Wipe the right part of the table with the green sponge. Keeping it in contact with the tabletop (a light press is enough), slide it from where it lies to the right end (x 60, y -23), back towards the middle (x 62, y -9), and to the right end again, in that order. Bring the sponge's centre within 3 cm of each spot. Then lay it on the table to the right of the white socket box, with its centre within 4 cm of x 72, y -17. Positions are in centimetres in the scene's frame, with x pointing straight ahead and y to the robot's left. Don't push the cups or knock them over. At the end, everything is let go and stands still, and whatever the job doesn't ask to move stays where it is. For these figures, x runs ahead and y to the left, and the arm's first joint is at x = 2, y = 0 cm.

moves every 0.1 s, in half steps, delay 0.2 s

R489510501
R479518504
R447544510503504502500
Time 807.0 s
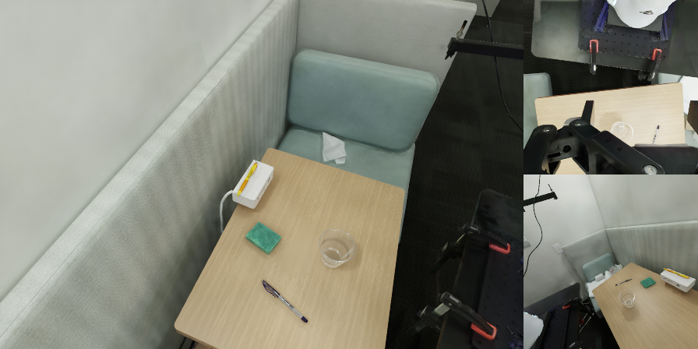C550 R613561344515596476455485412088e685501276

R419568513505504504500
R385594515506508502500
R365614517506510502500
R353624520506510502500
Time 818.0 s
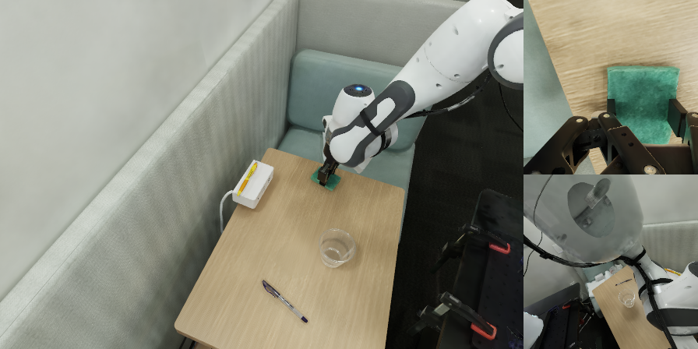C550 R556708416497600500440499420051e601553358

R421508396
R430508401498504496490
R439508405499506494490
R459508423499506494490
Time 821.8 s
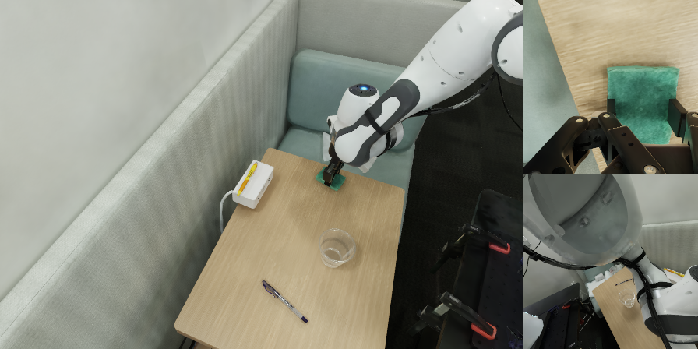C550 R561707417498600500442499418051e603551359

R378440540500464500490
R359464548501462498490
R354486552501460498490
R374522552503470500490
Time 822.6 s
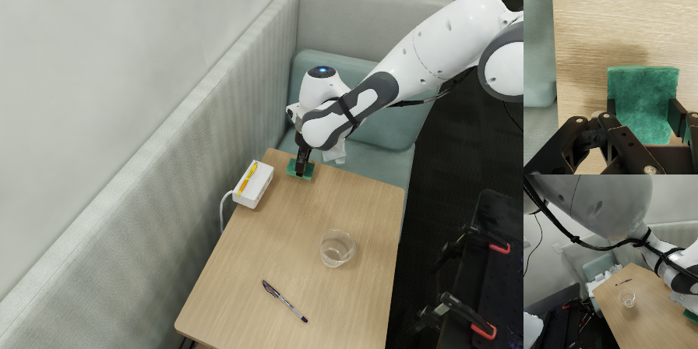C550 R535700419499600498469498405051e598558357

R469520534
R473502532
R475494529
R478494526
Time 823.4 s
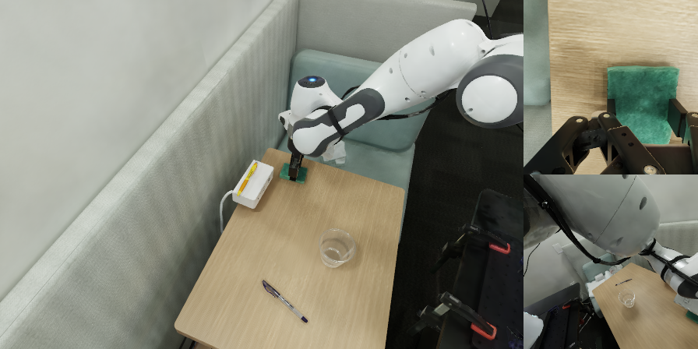C550 R532708422500600498470498405051e596569357

R489494514
R494494511
R501494506
R503494502
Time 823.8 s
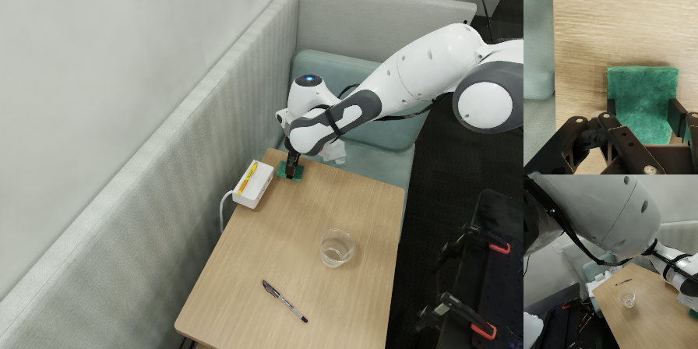C550 R529707424499600499471499404051e596571357

R504496501
R504496498
R502496497
R502496497
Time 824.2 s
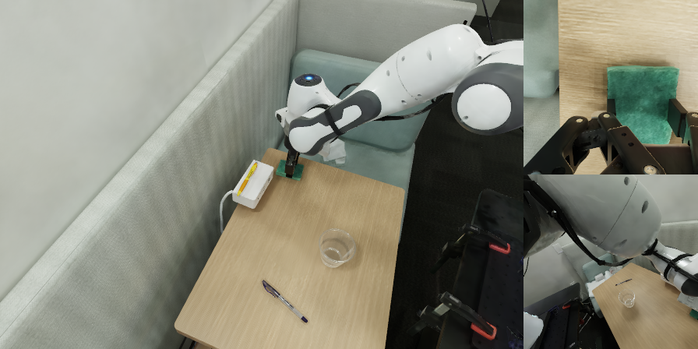C550 R529707425499600500471500404051e596572357

R502496497
R502496497
R502496497
R502496497
R502496497
R502496497499500502537
R502494497499500502537
R502494497499500502537
R501492498499500502530
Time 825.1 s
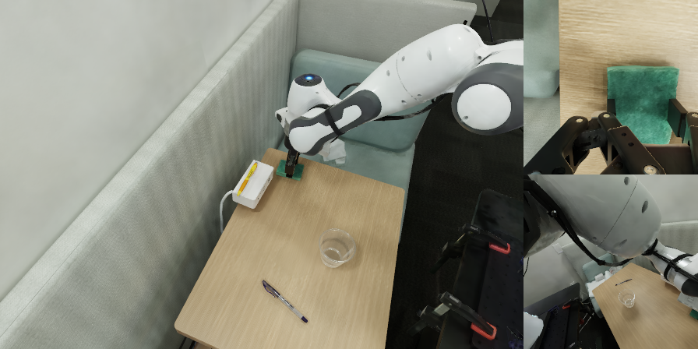C550 R529707425499600500471500404055e596572357

R501484498499500502521
R501474498499500502513
R501446498
R501420498
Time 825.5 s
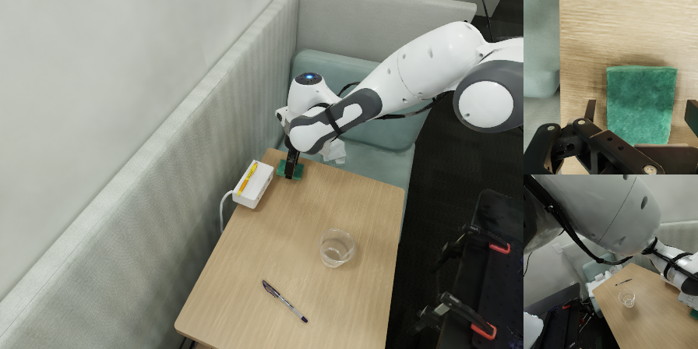C550 R529706425499600500471500404086e596570357

R511384493
R521358486
R534358476
R543368465
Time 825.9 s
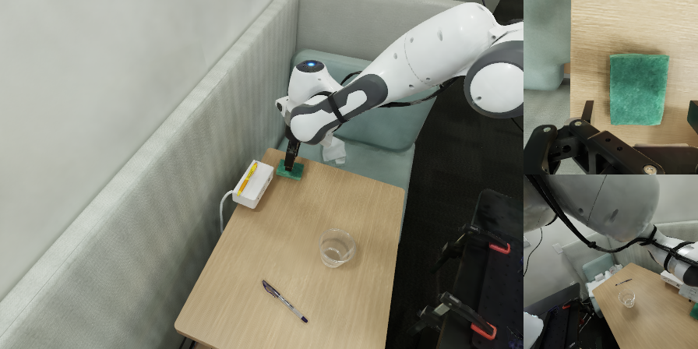C550 R528693426498600501471501404088e597559356

R541404463
R535436464
R525468471
R513488480
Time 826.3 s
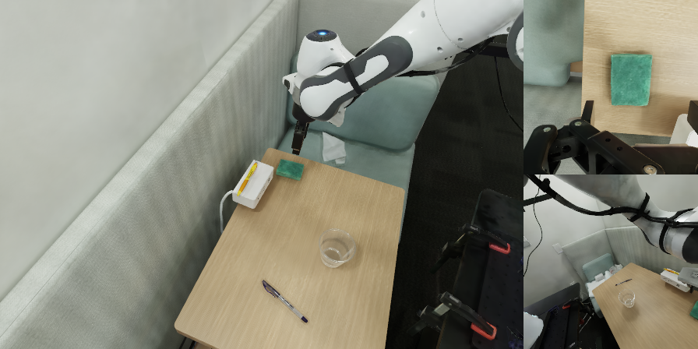C550 R533675424499600501471501404088e600543353

R504500485
R498502493
R495502496
R493500499
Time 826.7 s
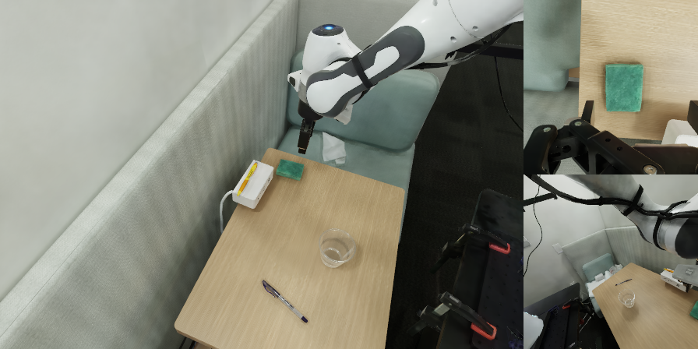C550 R535674422500600500471500404088e601539352

R493498499
R493498499
R493500499
R494500501
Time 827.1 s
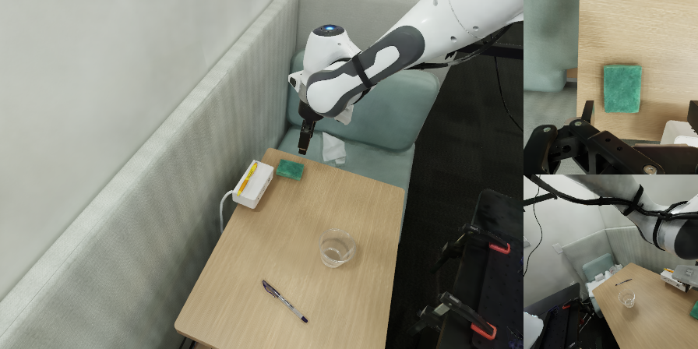C550 R535674421500600499471499404088e601539352

R496502502
hold
hold
hold
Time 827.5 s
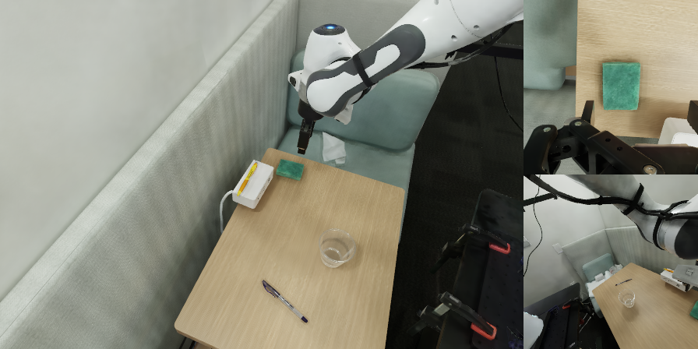C550 R534674421498600499471499404088e602539353

hold
hold
hold
hold
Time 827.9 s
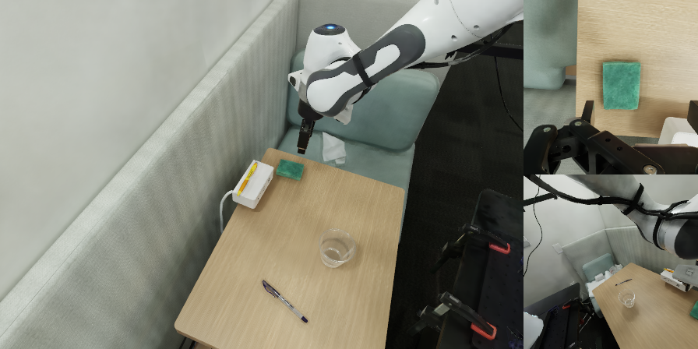C550 R534673421498600499471499404088e602539353

hold
hold
hold
hold
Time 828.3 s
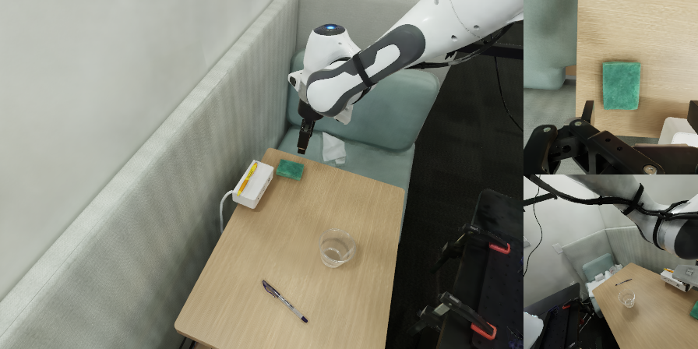C550 R534674421498600499471499404088e602539353

hold
hold
hold
hold
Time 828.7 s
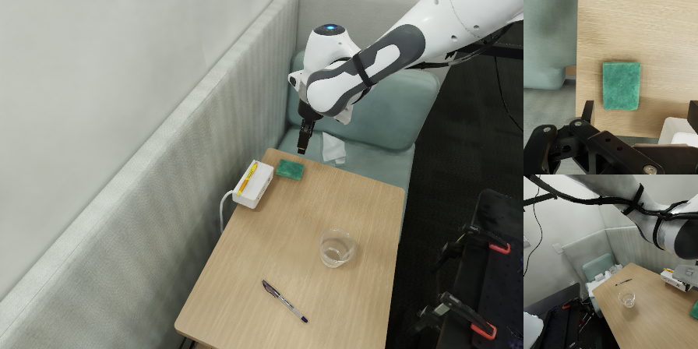C550 R534674421498600499471499404088e602539353

done
